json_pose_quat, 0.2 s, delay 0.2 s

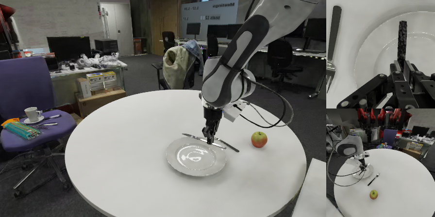R 483 -51 89, -2 0 -100, -14 99 1, 11. Camera 171 533 549, 64 -64 -43, -71 -70 -2
{"arm": {"position": [0.483, -0.051, 0.089], "rotation": [0.009, 0.069, -0.998, -0.003], "gripper": 0.011}}

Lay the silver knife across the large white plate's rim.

{"arm": {"position": [0.486, -0.017, 0.063], "rotation": [0.005, 0.068, -0.998, -0.003], "gripper": 0.000}}
